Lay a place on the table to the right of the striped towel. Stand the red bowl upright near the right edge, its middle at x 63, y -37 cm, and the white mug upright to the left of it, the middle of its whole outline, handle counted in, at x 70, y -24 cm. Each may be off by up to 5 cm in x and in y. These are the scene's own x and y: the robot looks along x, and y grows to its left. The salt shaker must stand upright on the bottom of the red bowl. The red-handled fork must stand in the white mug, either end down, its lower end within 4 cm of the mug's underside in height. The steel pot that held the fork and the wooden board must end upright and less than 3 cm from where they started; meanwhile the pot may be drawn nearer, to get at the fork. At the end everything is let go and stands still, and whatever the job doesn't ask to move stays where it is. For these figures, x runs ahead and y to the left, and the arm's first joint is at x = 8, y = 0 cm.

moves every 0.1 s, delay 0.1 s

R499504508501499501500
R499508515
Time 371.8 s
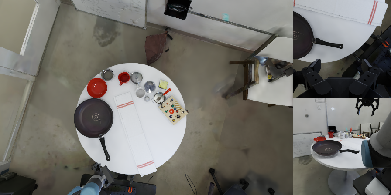C588 R435786149498600500552501415085

R497518535503496503494
R495528553504494504494
R492538572506492506489
R490545586507491507489
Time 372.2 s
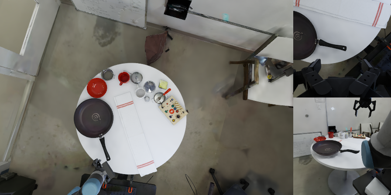C588 R435790156497600502554503416082

R489550595508490508489
R488553599508490508490
R488555602509489508489
R488555603509489509490
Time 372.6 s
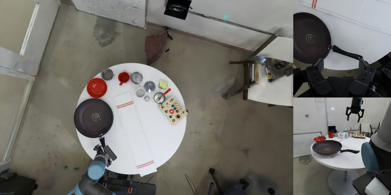C588 R434801178490599508560512421072

R487556603509489509489
R487556604509489509490
R487556603509489509489
R488556604508489508489
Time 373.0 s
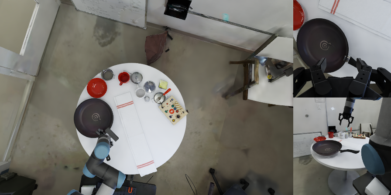C588 R431814203482597514566522428062

R488556603508489508489
R488556603508489508489
R487556603509489508488
R487556603509489509490
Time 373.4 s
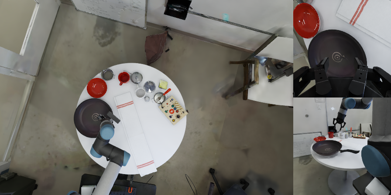C588 R429827228474595519570532436051

R487557602508490508490
R488557601507490507492
R489554592506491507493
R490550582506492506494
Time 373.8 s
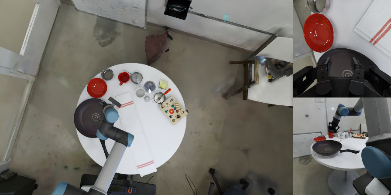C588 R427840253466591523573541445041

R491543563505493506494
R492536546505493505494
R494525529504495504500
R496517517502497502500
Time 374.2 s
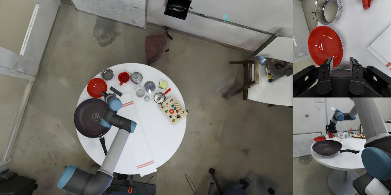C588 R425850270461589525574547451036

R497510508
R498506504
R498504501
R498503500
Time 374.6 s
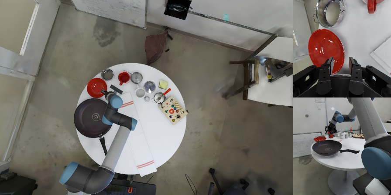C588 R425853273459588526574548453034

R498502500
R498502500
hold
hold
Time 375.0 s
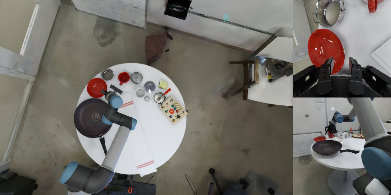C588 R424853273459588525574548453034

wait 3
R498506500
R495513501
R488528502
R482542503
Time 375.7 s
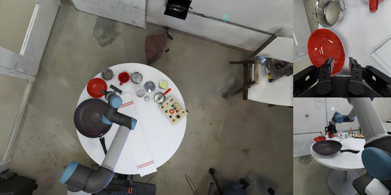C588 R424854273459588526574548453034

R479548505
R478549507
R481543507
R484536507
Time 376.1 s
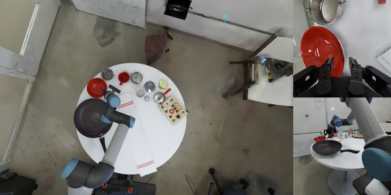C588 R419864275459588526574548454034

R490524505500500500466
R494515503500500500466
R497508501500500500466
R499504500
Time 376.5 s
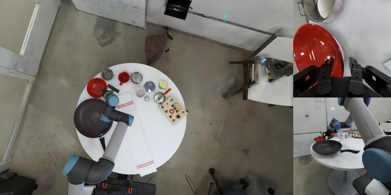C588 R416871276459588526574548454027

R500502500500500500480
R500500500500500500494
R500500500500500500493
R500500500500500500493
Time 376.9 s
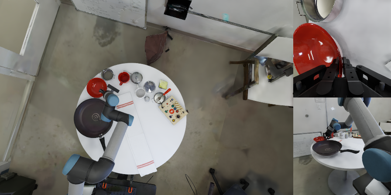C588 R416872276459588526574548454007

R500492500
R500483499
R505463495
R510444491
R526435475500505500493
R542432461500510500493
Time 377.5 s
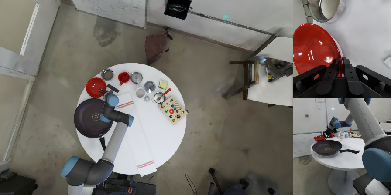C588 R417865275459588525574548453007

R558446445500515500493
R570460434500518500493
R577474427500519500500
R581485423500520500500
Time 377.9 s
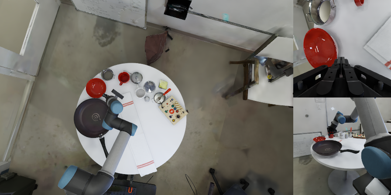C588 R429852264462588529569548446001

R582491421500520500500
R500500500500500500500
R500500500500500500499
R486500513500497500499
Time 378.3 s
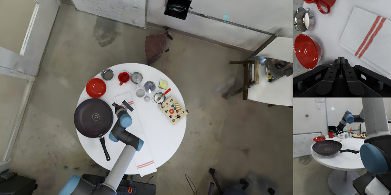C588 R444850250466588534561548438001

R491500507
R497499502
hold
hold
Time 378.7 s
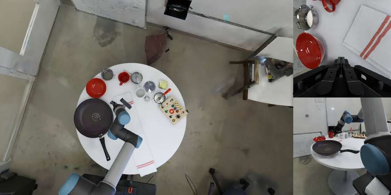C588 R441851253465588533563548439001

hold
R494500507500497500514
R488501513500494500500
R473504530500487500518
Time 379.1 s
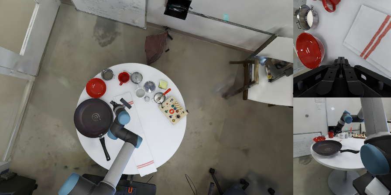C588 R441850253465588533563548439001

R459506544500481500518
R451509553500479500516
R446511557501478500514
R454513547501480500516
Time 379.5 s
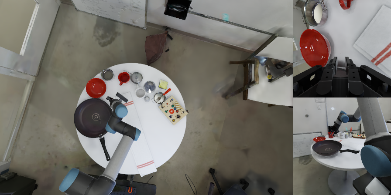C588 R433852262461588528570548448019

R464515537501483500515
R476512524500488500507
R486509514500493500505
R493505507500496500500
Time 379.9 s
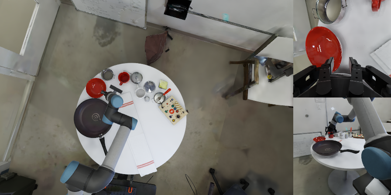C588 R424855272457588523577548459034

R496503503
R498502501
hold
hold
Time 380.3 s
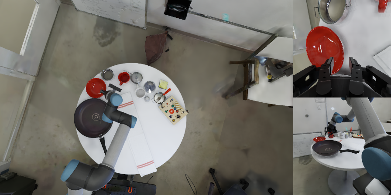C588 R422856273457588522578548461034

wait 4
R498505501
R496511503
R490523506
R485534508
R482538510
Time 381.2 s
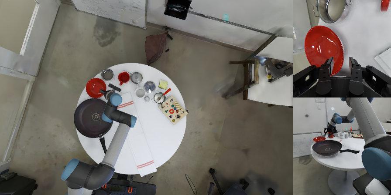C588 R421859274456587521578548461034

R482538510
R484533509
R487528508
R491519505500500500466
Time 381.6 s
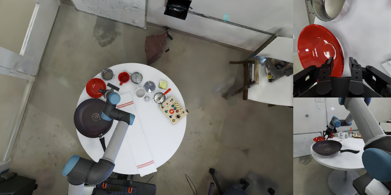C588 R417867276456587521578549461034

R495511503500500500466
R498506502500500500466
R499502502
R500501501500500500480
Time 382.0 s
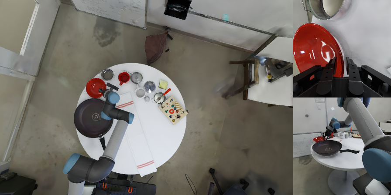C588 R415871277456587521578549461013

R500500501500500500494
R500500501500500500494
R500500501500500500494
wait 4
R500491499
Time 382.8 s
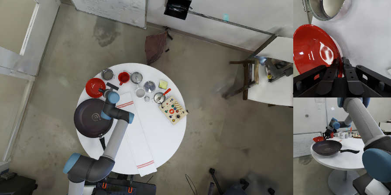C588 R415871277456587521578549461006

R500483499
R505462495
R510443490
R527435475501506499494
R543433460501512499494
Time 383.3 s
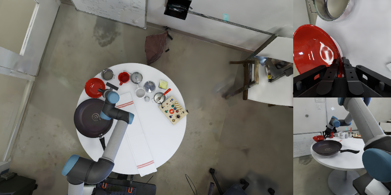C588 R416864276456587521578549461006

R559447445501517499494
R570461434500520500494
R578475427500521500494
R581485423500521500494
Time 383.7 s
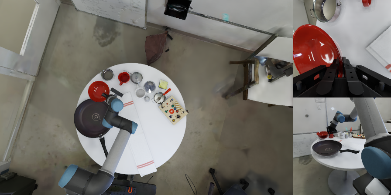C588 R428851265459588526573548452006

R583492421500522500494
R584495419501522499494
R584497419501522499494
R584497419501522499494
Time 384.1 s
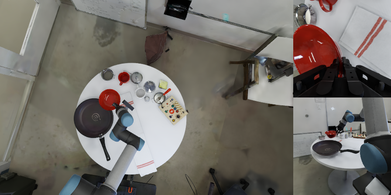C588 R448849247464587533563548440006

R584497419500522499494
R584497419500522500494
R584498419500522500494
R584498419500522500494
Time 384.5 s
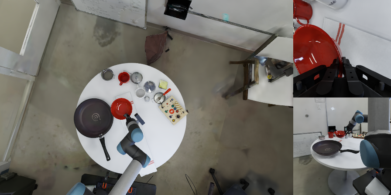C588 R468849227471588539551548429006

R584498418500522500494
R584498418501522499494
R584498418501521499494
R584498419501520499494
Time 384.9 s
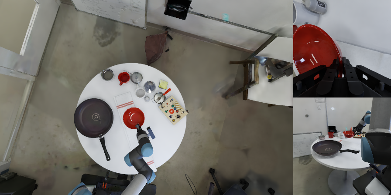C588 R488849208478588543537548421006

R583500419500519499494
R583502419500518499494
R583506419500518500494
R582509418500519500494
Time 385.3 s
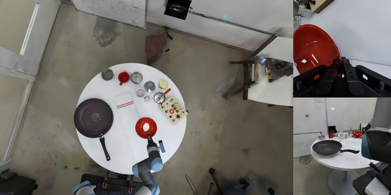C588 R508849189486588546524548416006

R580517420500521500494
R578525422500524500494
R567535433500522500494
R556543443500519500494
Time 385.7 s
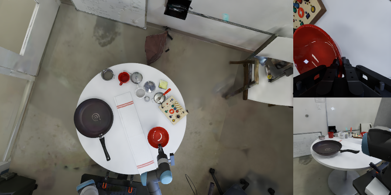C588 R528853170494588548510548413006

R539543460500513500494
R525540473500508500494
R514529484500504500494
R507518491
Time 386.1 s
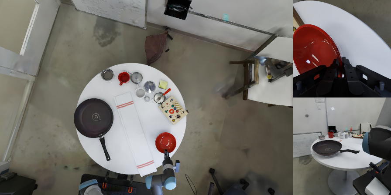C588 R539863160500588548499548412006

R504510495
R502504497
R502502497
R501500498
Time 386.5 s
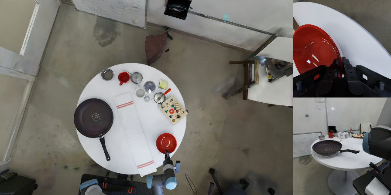C588 R540866158500588548498548412006

R501500498
hold
hold
hold
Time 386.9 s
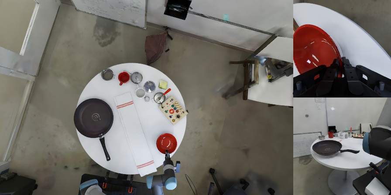C588 R540866158501588548498548413006

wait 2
R499506500
R500512500
R500516500
R500518501
R500514500500500500524
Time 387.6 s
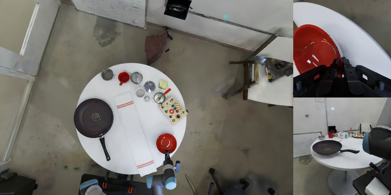C588 R540868158501588548498548413006

R500509500500500500524
R500505500500500500524
R500503500500500500524
R500502500500500500515
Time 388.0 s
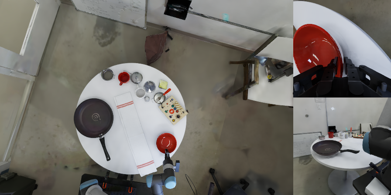C588 R540871158501587548498548413022

hold
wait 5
R500493496
R500486493
R499468483
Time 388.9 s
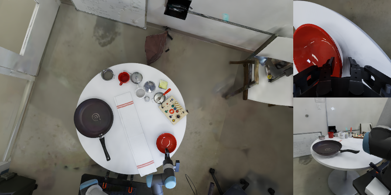C588 R540871158501588548498548413030

R499451475
R488444495497503501500
R476442519493506501500
R466453548491508502500
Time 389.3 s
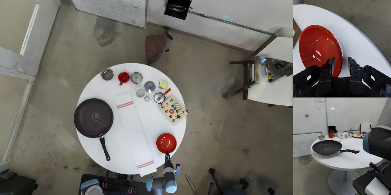C588 R539862154501588548497548412030

R458464570490509502500
R454474585489510502500
R453480593489510502500
R453484597489510502500
